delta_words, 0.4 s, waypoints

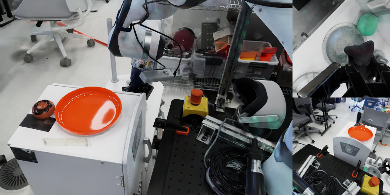R -44 760 799, -17 94 -30, -77 -32 -55, 30. Camera 555, 0 66 75, 100 0 0

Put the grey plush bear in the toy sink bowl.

R left 26 down 140 near 22 tipnear 2 tipleft 4 close 29
